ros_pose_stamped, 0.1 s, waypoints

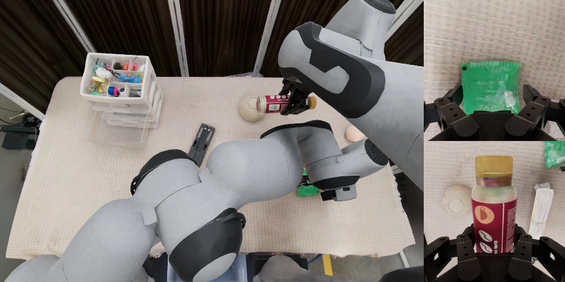R 502 -256 250, -1 21 -98, -100 -3 0, 48. L 302 -376 19, -3 13 -99, -12 98 13, 85. Camera 144 -36 845, 37 0 -93, -2 -100 -1
right_pose: {position: {x: 0.5015, y: -0.2558, z: 0.2496}, orientation: {x: -0.715, y: 0.691, z: 0.078, w: 0.073}}
right_gripper: {position: 0.0477}
left_pose: {position: {x: 0.3016, y: -0.3761, z: 0.0190}, orientation: {x: 0.061, y: -0.996, z: -0.064, w: 0.010}}
left_gripper: {position: 0.0845}

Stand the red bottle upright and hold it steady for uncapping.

right_pose: {position: {x: 0.5012, y: -0.2557, z: 0.2495}, orientation: {x: -0.713, y: 0.693, z: 0.077, w: 0.071}}
right_gripper: {position: 0.0090}
left_pose: {position: {x: 0.3037, y: -0.3821, z: 0.0132}, orientation: {x: 0.063, y: -0.995, z: -0.075, w: 0.011}}
left_gripper: {position: 0.0850}
